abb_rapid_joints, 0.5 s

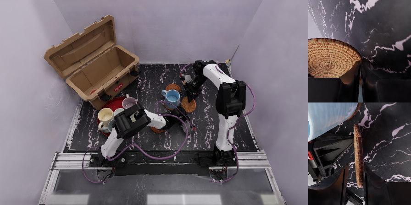R joints 10 124 103 -75 -25 -24, 349 -187 84, -14 39 -91, 52 -75 -41, 24. L joints -61 126 67 25 -4 88, 305 -155 14, 46 -68 -57, -31 47 -82, 0. Camera -125 23 852, 51 2 -86, 0 -100 -3
T_ROB_R: MoveAbsJ [10.2,123.6,103.4,-74.9,-24.8,-24.3], vmax, fine, tool0;
T_ROB_R: g_MoveTo 23.6;
T_ROB_L: MoveAbsJ [-61.3,126.3,66.8,25.0,-4.3,87.6], vmax, fine, tool0;
T_ROB_L: g_MoveTo 0.0;

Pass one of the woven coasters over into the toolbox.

T_ROB_R: MoveAbsJ [9.9,123.8,104.5,-76.9,-25.2,-24.5], vmax, fine, tool0;
T_ROB_R: g_MoveTo 0.0;
T_ROB_L: MoveAbsJ [-61.5,122.7,64.1,23.0,-4.6,87.0], vmax, fine, tool0;
